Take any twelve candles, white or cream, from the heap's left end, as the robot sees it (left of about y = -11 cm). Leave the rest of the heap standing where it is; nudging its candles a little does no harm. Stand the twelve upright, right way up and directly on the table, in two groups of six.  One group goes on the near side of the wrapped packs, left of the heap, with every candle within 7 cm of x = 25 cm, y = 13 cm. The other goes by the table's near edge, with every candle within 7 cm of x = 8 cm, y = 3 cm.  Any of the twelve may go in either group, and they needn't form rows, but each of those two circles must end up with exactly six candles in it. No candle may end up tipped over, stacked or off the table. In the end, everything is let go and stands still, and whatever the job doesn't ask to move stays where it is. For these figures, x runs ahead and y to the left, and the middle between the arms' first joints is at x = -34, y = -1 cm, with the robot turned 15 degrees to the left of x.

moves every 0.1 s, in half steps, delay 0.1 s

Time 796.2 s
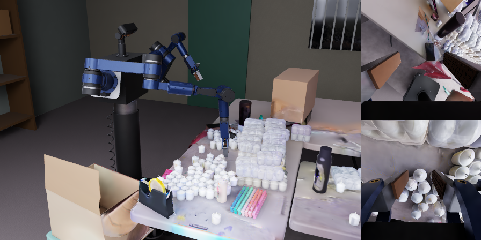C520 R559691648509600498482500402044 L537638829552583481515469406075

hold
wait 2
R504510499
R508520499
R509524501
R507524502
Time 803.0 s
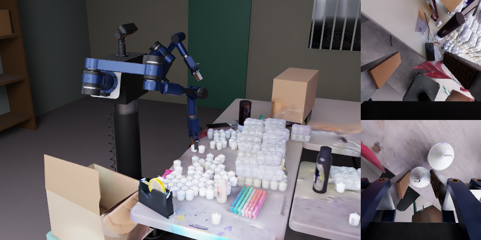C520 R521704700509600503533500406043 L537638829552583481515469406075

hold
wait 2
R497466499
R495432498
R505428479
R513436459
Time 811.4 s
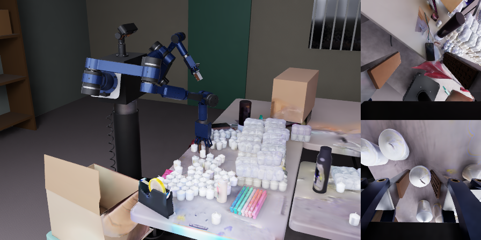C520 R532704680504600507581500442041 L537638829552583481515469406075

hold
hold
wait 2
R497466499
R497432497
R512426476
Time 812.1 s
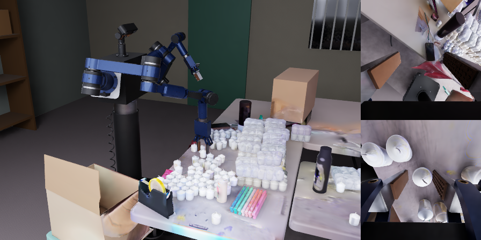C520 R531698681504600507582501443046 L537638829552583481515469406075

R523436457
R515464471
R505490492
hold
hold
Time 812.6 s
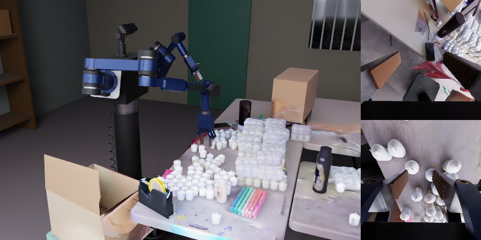C520 R535689675505600507581500441046 L537638829552583481515469406075

hold
R530502461505510496500
R584508381512530491500
R591510353511534489500
R542508418504518494500
R507502478
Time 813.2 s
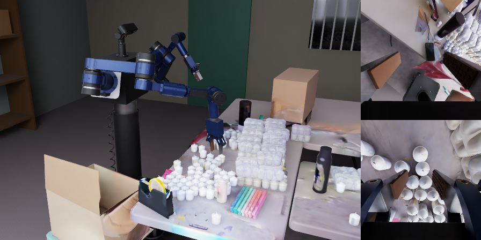C520 R548691653512599512570500428046 L537638829552583481515469406075

hold
hold
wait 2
R503510503
R507522508502502499500
R505526509
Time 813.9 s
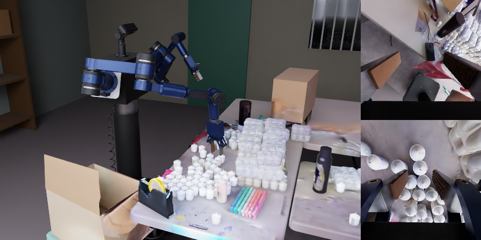C520 R548692655512599512570500429046 L537638829552583481515469406075

R505526507
R505528507
R505528507
R504528505
R502528506
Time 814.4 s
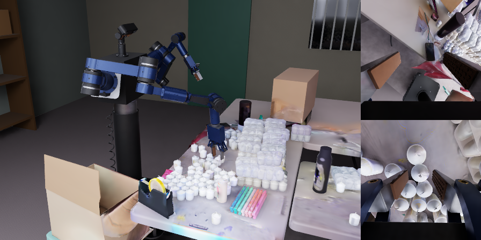C520 R550700656513598513569500428046 L537638829552583481515469406075

R501524504
R501518502
R500512500
R500508500
R500504500500500500479
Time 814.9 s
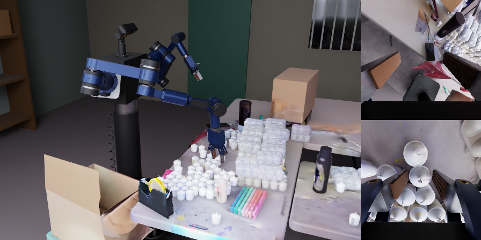C520 R550704657512598513569500428046 L537638829552583481515469406075

R500500500500500500479
R500500500500500500486
R500500500500500500492
R500500500500500500492
R500500500500500500492
R500466500
R500432500
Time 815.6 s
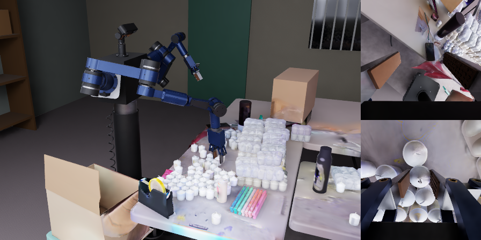C520 R550702658512598513570500429034 L537638829552583481515469406075

R502416499
R503414497
R502448499
R504484499
hold
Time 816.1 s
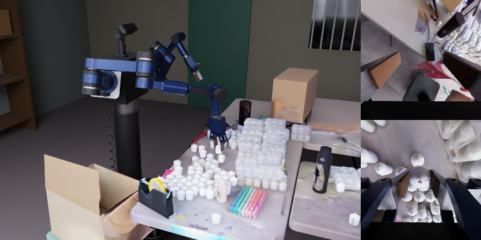C520 R551687657513598513570500428034 L537638829552583481515469406075

hold
R496500506
R485502518499502503490
R471504532499508503490
R457504546498510501490
R445504553498512501490
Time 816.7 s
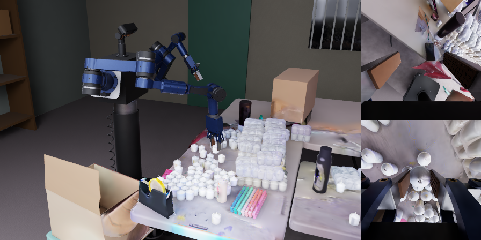C520 R544688664511599511566501425034 L537638829552583481515469406075

R437502555498514501490
R430502558498514501490
R427502557500514500490
R426500553501512497490
R431498545501510497490
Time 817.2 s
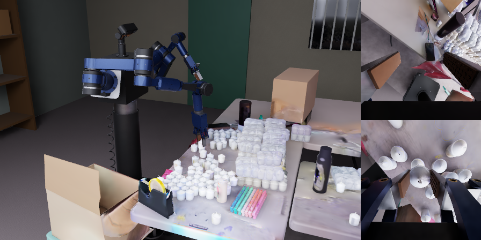C520 R525689679513599509554500416034 L537638829552583481515469406075

R440498535501508497490
R454500526499508498490
R471500515
R489498506
hold
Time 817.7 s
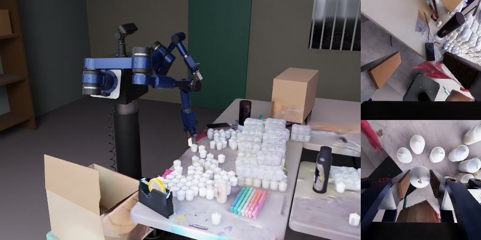C520 R515688684515599508549500413034 L537638829552583481515469406075

hold
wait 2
R501512504503500501490
R501522508
R500526506
R501526508
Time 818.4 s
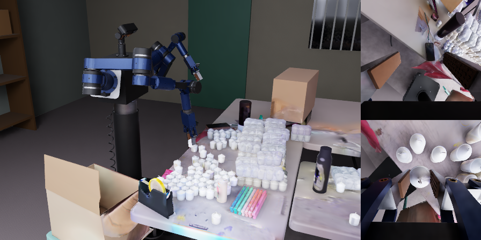C520 R516691685515599509549500413034 L537638829552583481515469406075

R499528509
R499528509
R500526506
R500526506
R499526509
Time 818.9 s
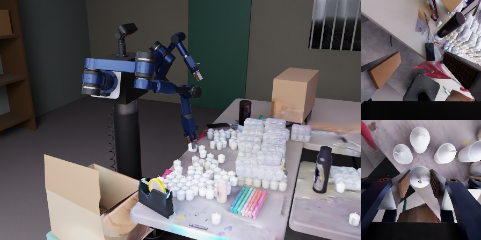C520 R516698687515599509549500413034 L537638829552583481515469406075

R499526509
R500522506
R500520504
R499514503
R499510503
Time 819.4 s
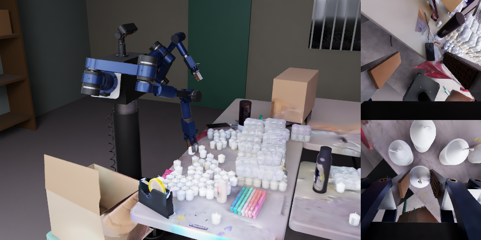C520 R516704688514599509549500413034 L537638829552583481515469406075

R501506502500500500515
R500502500500500500515
R500500500500500500512
hold
hold
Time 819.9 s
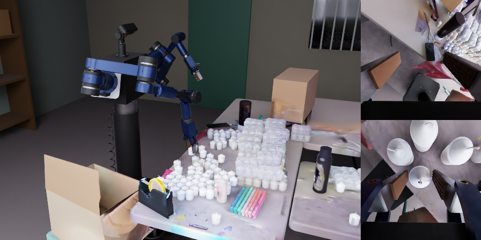C520 R516704688514599509549500413046 L537638829552583481515469406075

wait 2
R495466498
R492432496
R506428476
R517436460
R511464472
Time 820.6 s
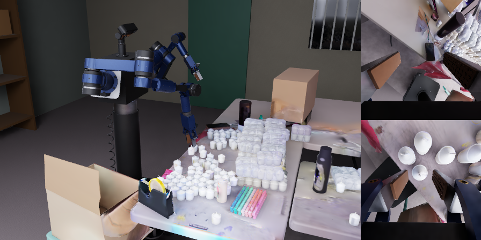C520 R516691685514598509550501413046 L537638829552583481515469406075

R504490492
hold
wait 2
R503500497500506500500
R513502484501518502500
R526502471502532506500
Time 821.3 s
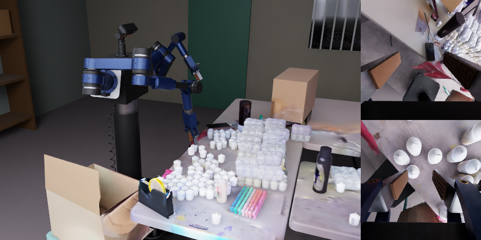C520 R518690683515598509546501411046 L537638829552583481515469406075

R535504457500546506500
R542504446501558508500
R545504438503566509500
R547504431503574509500
R543504426502578510500
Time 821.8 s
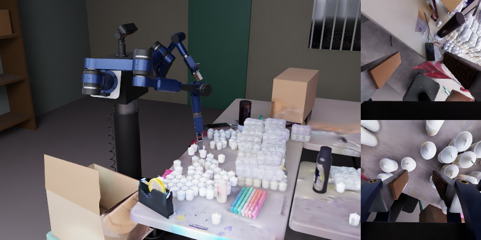C520 R530691667511599503488505401046 L537638829552583481515469406075

R540504423502578510500
R536504425501578508500
R531502429501576508500
R524500433503568507500
R519500442502560506500
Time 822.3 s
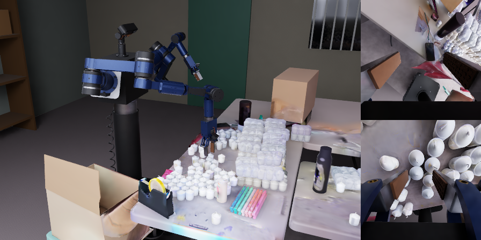C520 R538691648503600500425503434046 L537638829552583481515469406075

R514500452500550504500
R508500465500538504500
R504500482501522502500
R502500493500508500500
hold
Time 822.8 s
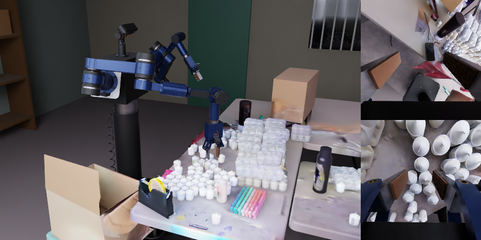C520 R541691640501600500409501459046 L537638829552583481515469406075

hold
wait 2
R500510494
R500520487
R501524487
R502524489
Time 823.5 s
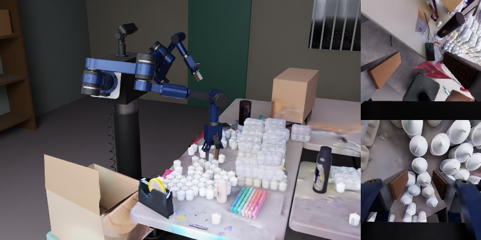C520 R540694638500600500409500459046 L537638829552583481515469406075

R502526493
R502528495
R500528496
R500528496
R501522497
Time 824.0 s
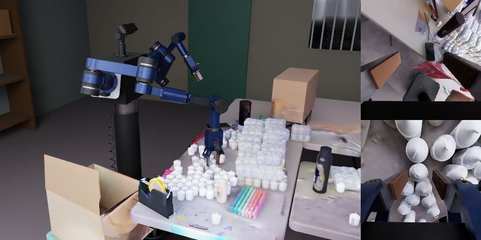C520 R541701636500600500409500459046 L537638829552583481515469406075

R500518500
R500512500
R500508500
R500504500500498500479
R500502500500498500479
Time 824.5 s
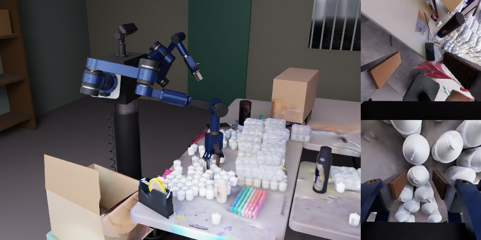C520 R541704636500600500409500459041 L537638829552583481515469406075

R500500500500500500485
R500500500500500500491
R500500500500500500491
R500500500500500500491
R500466500
R500432500
R504420499
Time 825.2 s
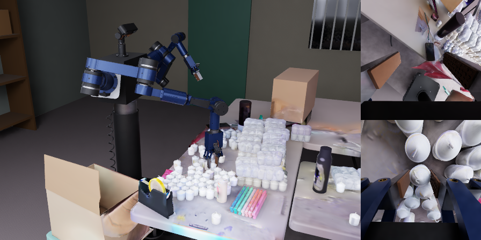C520 R541698637500600500409500458035 L537638829552583481515469406075

R502424499
R503456501
R504488499
hold
hold
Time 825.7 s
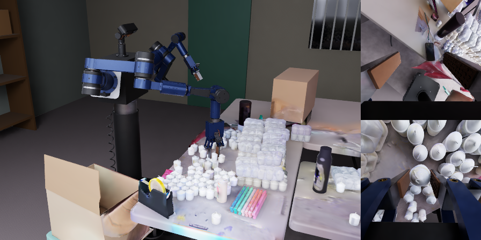C520 R541688637501600500409500458035 L537638829552583481515469406075

R492500518501488502490
R474500561501460502490
R450500606500430500490
R427500632500410500490
R415498628500408500490
R419498605499422498490
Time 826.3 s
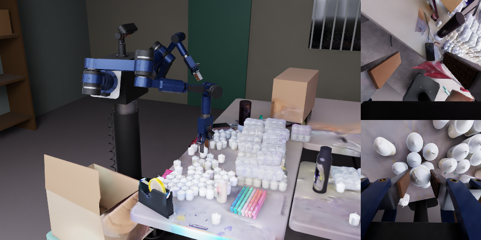C520 R526688662499600500452499412035 L537638829552583481515469406075

R445498565499450498490
R477500525500480500490
R497500503
hold
hold
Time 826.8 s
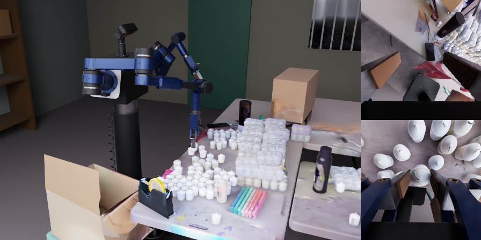C520 R518688671499600500474499404035 L537638829552583481515469406075

hold
R501510504
R504522505
R504526505
R502526506
R503526507
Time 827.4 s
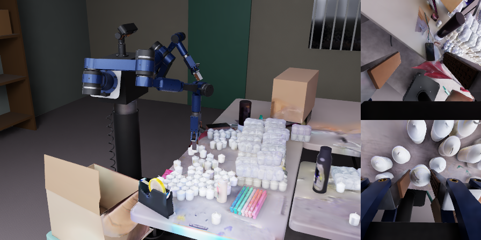C520 R520693671500600500473499404035 L537638829552583481515469406075

R505526507
R505526507
R502526506
R502526506
R502528506
